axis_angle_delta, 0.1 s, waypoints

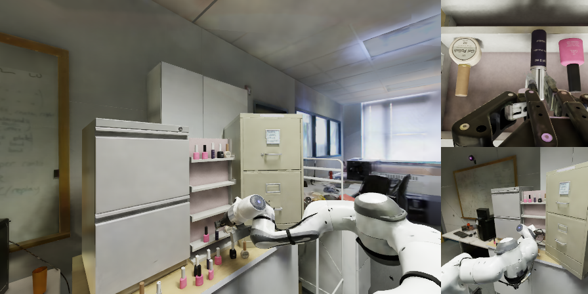R 796 -142 148, 82 -3 -57, 4 100 1, 16. Camera 35 452 573, 77 -63 1, -63 -77 -1

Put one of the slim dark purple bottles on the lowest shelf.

position: 2.3 0.1 0.5; rotation: -0.16 -0.16 0.98 2.3; gripper: 0.0
